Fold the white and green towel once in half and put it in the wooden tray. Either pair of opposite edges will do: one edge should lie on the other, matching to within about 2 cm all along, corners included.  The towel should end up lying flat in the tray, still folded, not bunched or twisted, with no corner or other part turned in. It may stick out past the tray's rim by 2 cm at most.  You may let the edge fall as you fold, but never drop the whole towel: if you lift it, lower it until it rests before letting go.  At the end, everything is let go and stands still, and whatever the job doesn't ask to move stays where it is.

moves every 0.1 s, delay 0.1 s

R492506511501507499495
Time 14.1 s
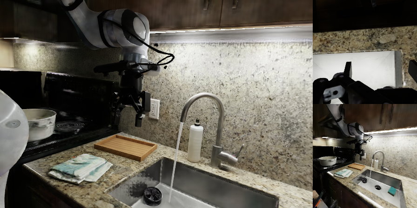C510 R484550396498596472419515557087e440440313

R484512523502514498495
R481513526502515497500
R477516533502518497494
R475516538503520497494
R478513536503519498500
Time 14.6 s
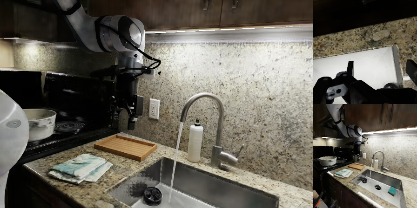C510 R479554401497596474429517569078e441440316

R477514538503520498495
R476515540503522498495
R478513536503519498500
R476515538502520498495
R475516540503521497495
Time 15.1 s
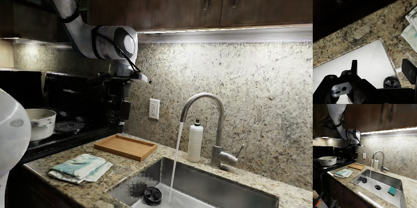C510 R471559413496597478448517584070e444441324

R478514537502519498500
R476515538503520498495
R475516540503522498495
R478513536503519498500
R476515538502520498495
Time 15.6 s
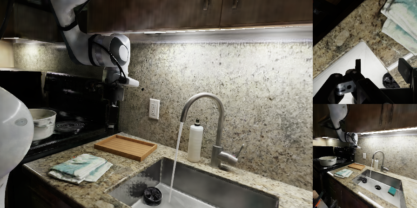C510 R463565424495598482470516594061e446443332

R475516540502521498495
R478514536502519498495
R478516538502519497494
R477517540503521496494
R481515536502518496495
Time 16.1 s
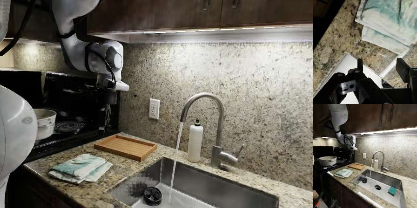C510 R455570435494599486494513599052e448447340

R480516537502519496495
R481515536502519497495
R482514536502518497500
R488511528502513497500
R491509525502511497495
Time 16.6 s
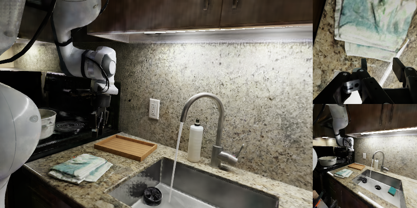C510 R447576446495599490517511598044e449451348

R493508522501510497495
R494507521501509497500
R494507520501508497500
R495506518501507498500
R496506516501507498500
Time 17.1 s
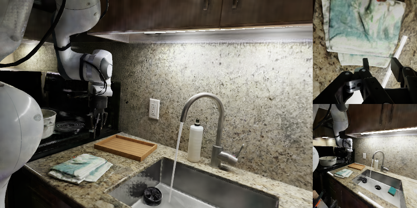C510 R443578451496600491527509596039e449454353

R497505516501506498500
R498505515502506497500
R498504515502506497500
R499503512501504498500
R500502510501503498500
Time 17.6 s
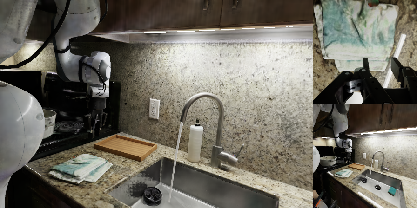C510 R441580455496600493534508594039e448455355

R501501508
R502501507
R502501507
R502501507
R501501506
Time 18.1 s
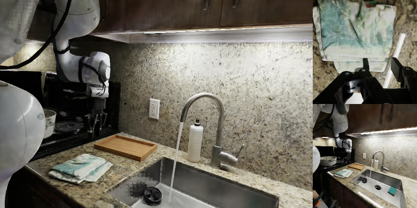C510 R441580456497600493535507593039e448456356

R501501504
R500501502
hold
hold
hold
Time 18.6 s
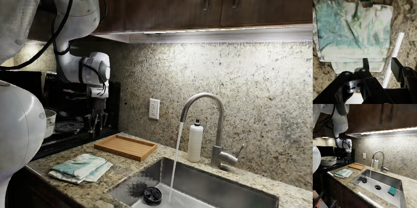C510 R441581457498600493536507593039e448457358

hold
R501513505495499502500
R502526511491498503500
R503535514488498504500
R503543518486497505500
R503544520486496506500
R502540521486495506500
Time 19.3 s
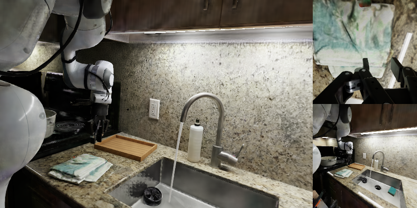C510 R442592460495598483536518592039e450466367

R501528517489496505500
R500523512493496504500
R499518507496497503500
R499515502497497502500
R500512500498497502500
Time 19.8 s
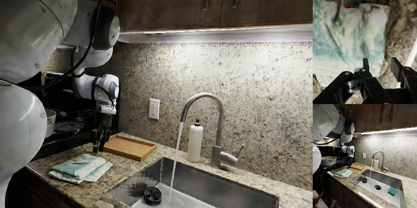C510 R443603465492597475534526590039e452479376

R500510499498497501500
R500508500499497501500
R500505500499497501500
R500505501499497502500
R500506501500497502500
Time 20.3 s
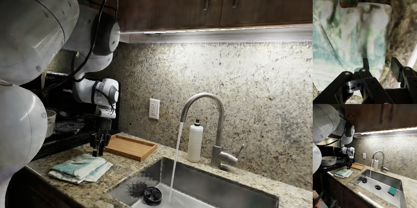C510 R443606464492596474533527590039e452481378

R501507501500498502500
R501506501
R501504501
R500501502
R500500502500497502500
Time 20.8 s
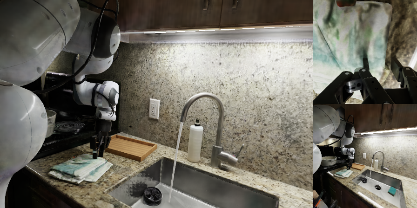C510 R443609464492596474534528590039e452483379

R500499502500497502500
R500499501500497502500
hold
hold
hold
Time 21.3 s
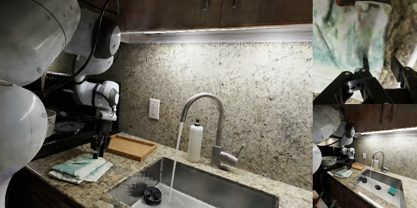C510 R443609465492596474531527591039e452483379

hold
hold
R499499499499501501460
R499499499499501500460
R499499499499501500462
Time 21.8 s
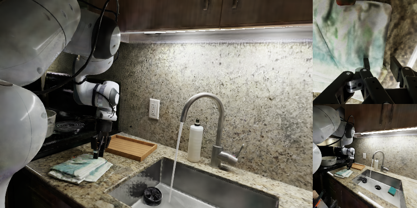C510 R443609465491596474531527591027e452483379

R499499499500501500473
R499499499500501500482
R499499499500501500491
R500499499500500500491
R500500499500500500491
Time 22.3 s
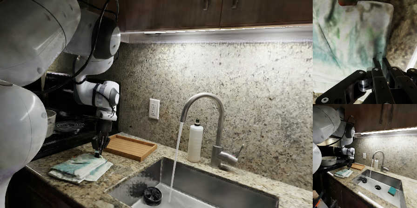C510 R443609465491596474531528591009e452483379

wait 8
R500500499500500500517
R500500499500500500517
R500500499500500500517
R500500499500500500508
hold
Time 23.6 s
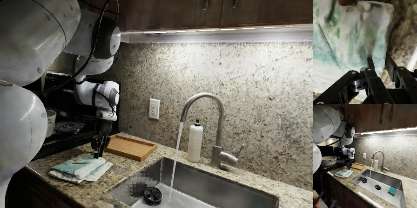C510 R443609465491596474531528591026e452483379

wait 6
R500497500
R500495500
R500495500
R500496500
R500496500
R500497499
R499497499
R499498499
R499498499
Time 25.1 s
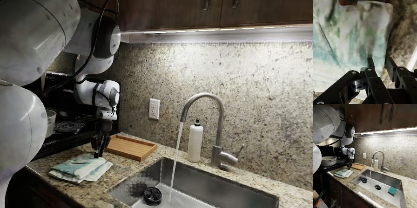C510 R443608465491596474531528591025e452483379

hold
R499500499500500500474
R499500499500500500474
R499500499500500500476
R499500500500500500486
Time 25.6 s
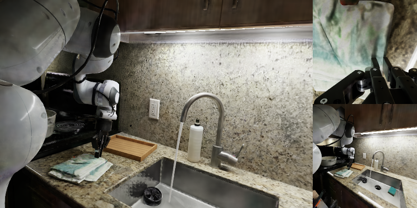C510 R443608464491596474531528591011e452482378

R499500501500500500491
R500500501500500500491
R500500501500500500491
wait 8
R505481505505501498491
R510462509511502496491
R517447514516503495491
R523439514518504493491
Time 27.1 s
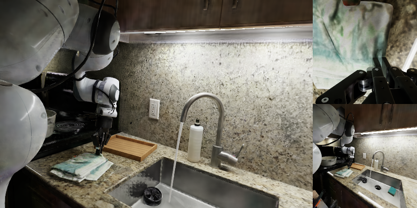C510 R444603467492597478531523592008e452479377

R529439514518504492491
R533444516518505492491
R535453524518504491491
R536460531519504491491
R534472536518503491491
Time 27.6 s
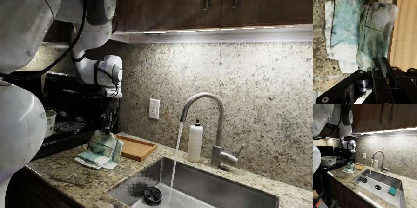C510 R453580476498600500537500593008e451466367

R532481538517503491491
R528489535514502492491
R525496539515502492491
R523500545516501492491
R519504547516501492491
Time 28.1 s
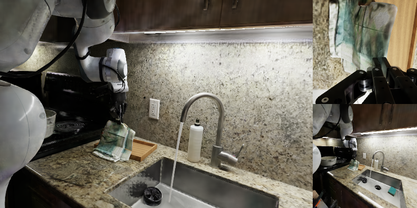C510 R464572488507598519539480590008e452465365

R518512550517500492491
R517516551517500491491
R516518550516500492491
R511515539512500493491
R509515534510499494491
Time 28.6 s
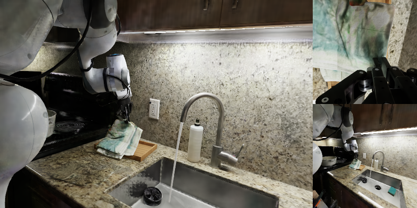C510 R470574501515592536538461584008e452470370

R507514531509499495491
R507513529509499495491
R506513526508500496491
R505512524508500496491
R504511522507499496491
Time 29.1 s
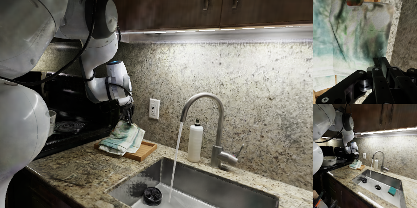C510 R473578507518589543536454581008e451475374

R503510521506499496491
R503510520506499496491
R503509519506499496491
R502508517506499497491
R501507515505499497491
